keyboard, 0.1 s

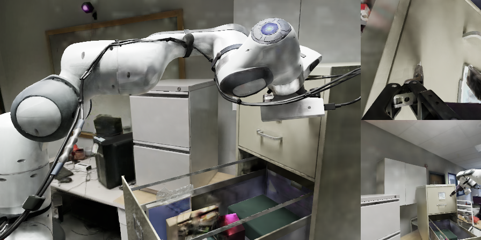R 335 153 696, 48 60 64, -86 17 48, 65. Camera 795, -1 23 97, 100 3 0

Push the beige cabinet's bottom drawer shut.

> a8 f1 s4 j1 x1
